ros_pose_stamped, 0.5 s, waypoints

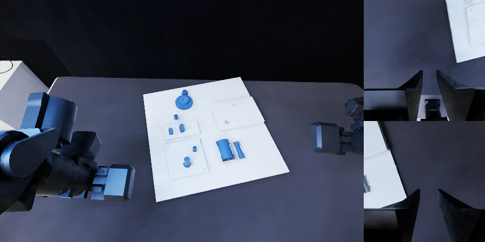R 320 -275 117, 34 -3 -94, -8 -100 0, 29. L 200 270 134, 13 0 -99, -1 -100 0, 22. Camera 118 70 538, 52 6 -85, 5 -100 -4
right_pose: {position: {x: 0.3197, y: -0.2749, z: 0.1171}, orientation: {x: 0.984, y: -0.040, z: 0.173, w: 0.006}}
right_gripper: {position: 0.0293}
left_pose: {position: {x: 0.1996, y: 0.2699, z: 0.1342}, orientation: {x: -0.998, y: 0.003, z: -0.067, w: 0.002}}
left_gripper: {position: 0.0222}

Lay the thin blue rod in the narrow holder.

finished: true
